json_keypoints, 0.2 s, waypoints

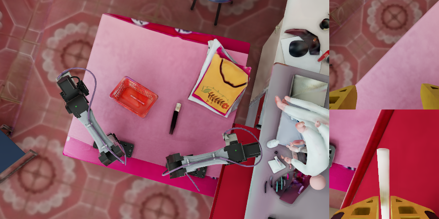R 85 -369 208, 1 -11 -99, 43 -90 11, 6. L 179 390 286, 36 40 -85, 75 -66 0, 54. Camera -100 -104 1957, 18 5 -98, 27 -96 0
{"right": {"points": [83.1, -355.2, 326.9, 79.2, -357.1, 206.3, 90.5, -380.6, 209.2]}, "left": {"points": [135.8, 342.6, 387.8, 206.4, 365.7, 286.4, 150.7, 415.1, 286.3]}}

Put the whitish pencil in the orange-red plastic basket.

{"right": {"points": [107.6, -338.2, 317.8, 107.2, -336.3, 197.3, 116.8, -355.4, 198.9]}, "left": {"points": [135.7, 342.5, 387.7, 206.5, 365.6, 286.4, 150.6, 415.2, 286.3]}}
